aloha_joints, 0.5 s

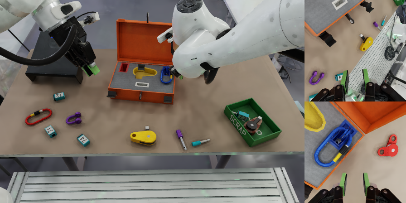R joints 50 9 -21 -122 -17 141 10, 551 -140 105, 28 -11 -95, 55 -79 25, 31. L joints 2 -5 -12 -120 -35 99 37, 436 184 215, -31 -51 -80, -47 -65 59, 28. Camera -135 12 713, 66 -3 -75, -2 -100 2
[0.034, -0.080, -0.213, -2.088, -0.603, 1.736, 0.652, 0.34, 0.878, 0.151, -0.375, -2.128, -0.304, 2.463, 0.176, 0.38]

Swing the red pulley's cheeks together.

[0.034, -0.080, -0.213, -2.088, -0.603, 1.736, 0.652, 0.35, 0.826, 0.136, -0.361, -2.150, -0.329, 2.448, -0.225, 0.46]
